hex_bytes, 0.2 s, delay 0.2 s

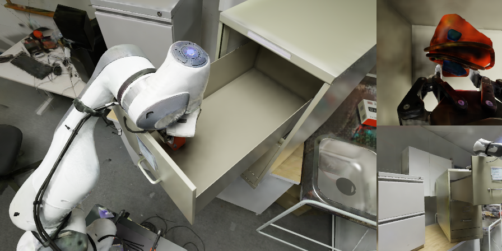R -37 568 373, -11 98 16, 74 -3 67, 56. Camera 1105, 0 81 58, 100 1 0

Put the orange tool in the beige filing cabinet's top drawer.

7FC8028078017F57FACDC
